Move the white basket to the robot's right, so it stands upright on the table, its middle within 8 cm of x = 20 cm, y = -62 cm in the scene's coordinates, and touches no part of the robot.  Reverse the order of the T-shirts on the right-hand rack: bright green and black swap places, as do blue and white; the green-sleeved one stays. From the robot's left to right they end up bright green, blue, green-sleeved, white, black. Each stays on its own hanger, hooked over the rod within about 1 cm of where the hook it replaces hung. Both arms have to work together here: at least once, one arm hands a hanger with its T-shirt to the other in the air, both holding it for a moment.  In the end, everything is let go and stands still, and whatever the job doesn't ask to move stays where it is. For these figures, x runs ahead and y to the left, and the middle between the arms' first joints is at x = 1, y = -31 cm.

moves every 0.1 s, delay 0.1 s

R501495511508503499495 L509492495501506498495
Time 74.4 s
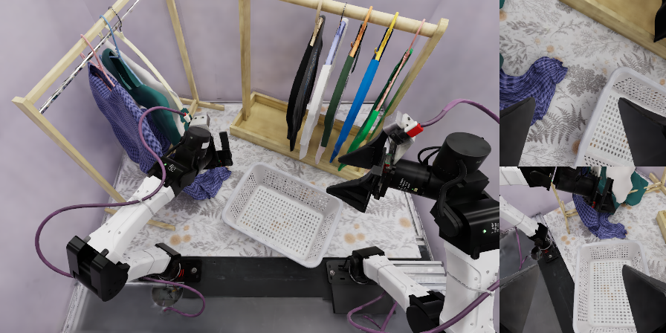C558 R539621323411516542545521587091 L468680374518557580597476495092

R503489522517506497495 L518484491503512495495
R503483540522513497492 L529466483507520492490
R502476554527518498495 L537448477511527490493
R497473564524523502492 L542433472515531488490
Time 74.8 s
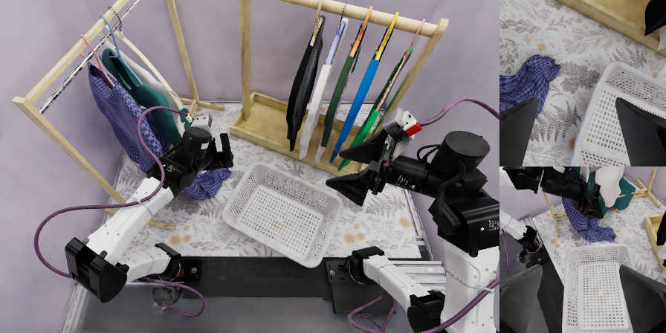C558 R539620328413514548550512586084 L472678371527556578595473487084

R495472573520528505495 L544423470518532487494
R494469573518531508492 L541421467519531485491
R495466571517533511495 L538422465518530483494
R498464565517535513492 L533420464518528481491
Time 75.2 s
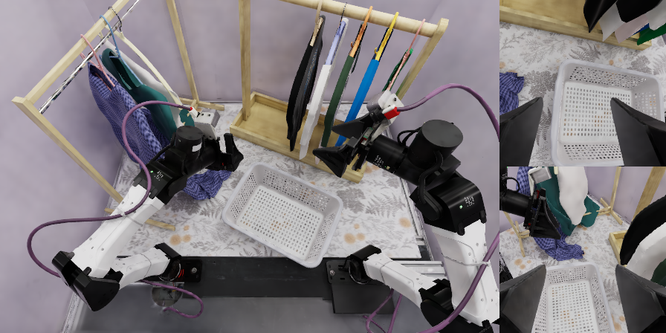C558 R535618345424507564565500576075 L483661363554542573584465458073

R501461559517537514495 L529415464518527478494
R504460554518539515492 L526412461519527477490
R507461551518540514495 L522411458519527477494
R512462545519542513492 L518411456520526478491
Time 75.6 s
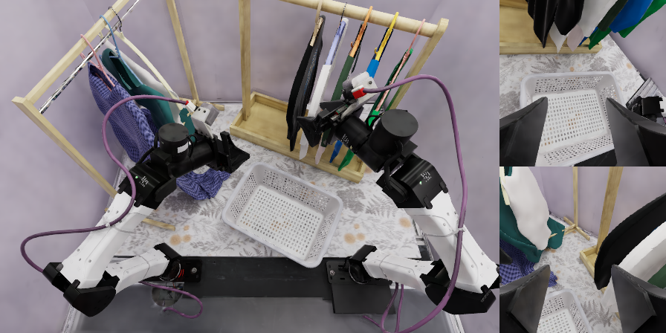C558 R529616363445497583583498555066 L490644353575524561565458437063

R514464541518542511495 L514412453520526479494
R515469534516542509492 L511414451521526481490
R516474529513542508495 L508416448523526482494
R517478522510541507491 L505419447524526484491
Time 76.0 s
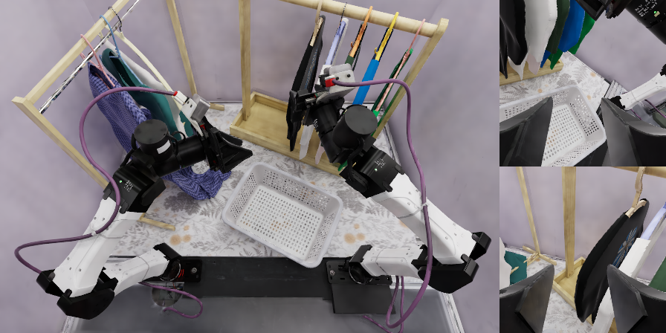C558 R527612376477484596597495523057 L494624342589502545542460419052

R518479517509540506494 L502423445525526485494
R519478511507537507492 L499427445526525486490
R519478506505535508495 L497431445526524487494
R515481502503528508495 L496438448525521488491
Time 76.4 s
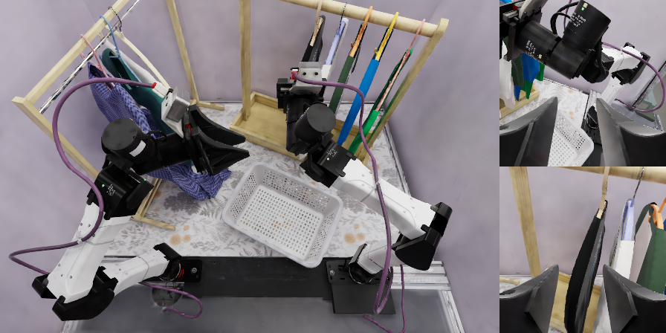C558 R526614384507480598599492491049 L494606330595485526521472406044

R510485500501522508500 L496444453524519490494
R508488497501514507500 L496457464520515492500
R507487495502508506500 L496466473516511494500
R507487493502504504500 L498479484510507496500
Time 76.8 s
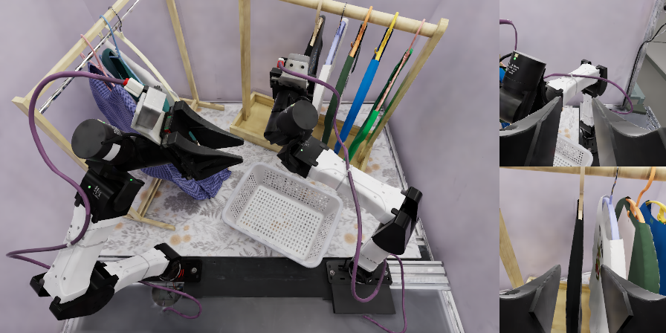C558 R527614388532480593594495466044 L493590316596472501499493400035

R506486493502502504500 L499485490506504497500
R503487494502500503500 L499490494504502497500
R502487494502500502500 L499491495504502497500
R501488495 L499491496503501498500
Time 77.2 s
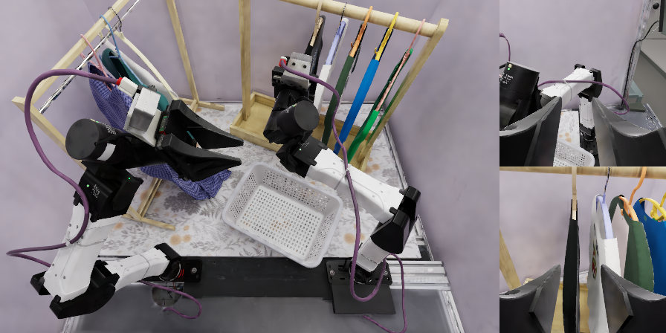C558 R528613387535480592593497464044 L493588314595470496495498400035

R501490495 L499492496503501498500
R500494497 L499493497
L499495498
L499496499
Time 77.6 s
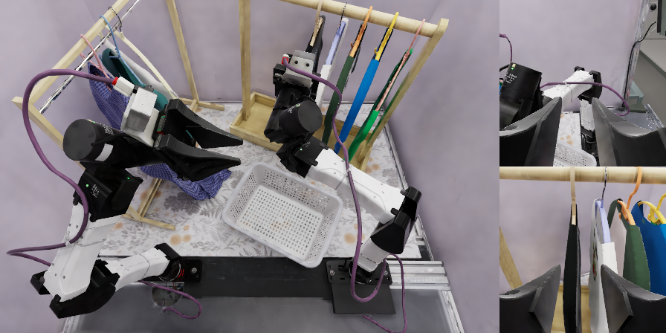C558 R528610386535479591593499464044 L492586313595469495495500400035

L500498499
hold
hold
hold
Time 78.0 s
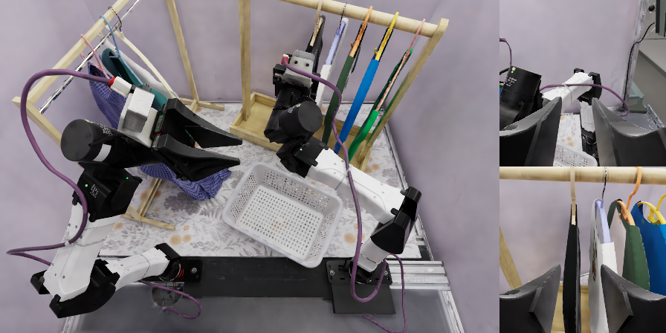C558 R528610386535479591593499464044 L492585312595469494494501400035

hold
R495503507501498501500
R491505513502497502500
R493517522502498503500
R495528529502498502500
R498528527
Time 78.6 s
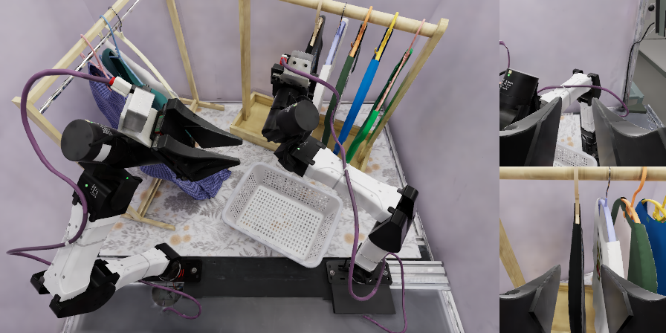C558 R527612388536480591593502464044 L492585312595469494494501400035

R500535529
R499535527501497499500
R500536527
R499527521
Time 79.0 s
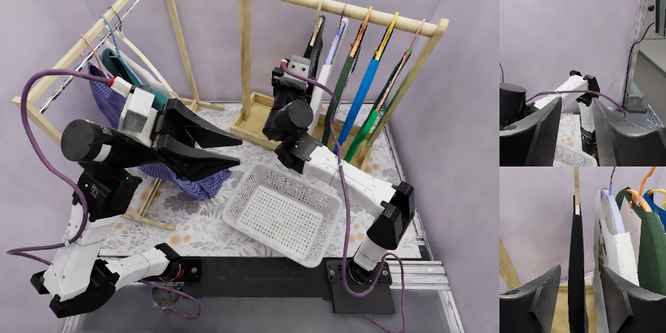C558 R528620395537480591593501463044 L492585312595469494494501400035

R499522520501497500500
R500517519502497500500
R502518520
R502519520
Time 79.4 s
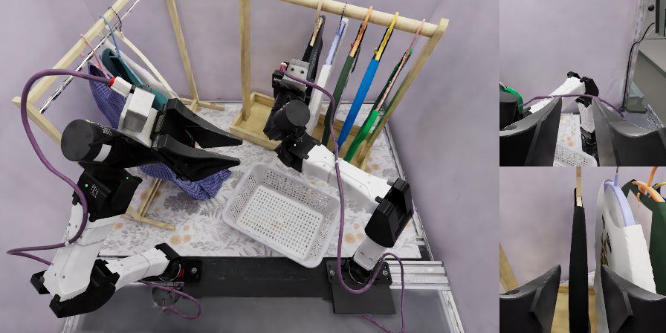C558 R529625399537479591593501463044 L492585312595468494494501400035

R501519518
R499515513
R500514512500498500500
R501514512
